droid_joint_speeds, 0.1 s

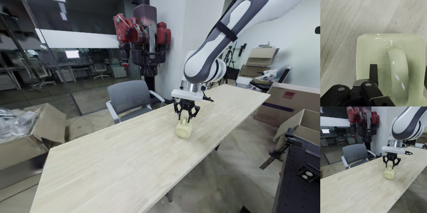R joints -18 32 17 -119 0 145 62, 561 17 113, -8 16 -98, 91 42 -1, 50. Camera 292 397 459, 68 -53 -50, -62 -79 -1

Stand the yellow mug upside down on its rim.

[0.79, -0.16, -0.63, -0.27, -0.78, 0.46, 0.94, 0.43]
